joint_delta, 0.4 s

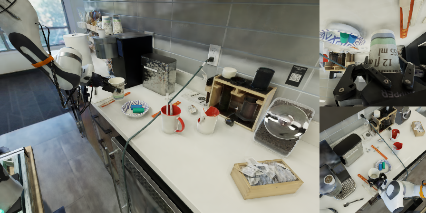R joints 25 6 2 -137 -116 143 140, 580 199 107, 85 -17 -50, 20 98 0, 81. Camera 242 -586 515, 53 65 -54, 78 -63 1

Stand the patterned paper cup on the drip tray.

R538496552512569463459501
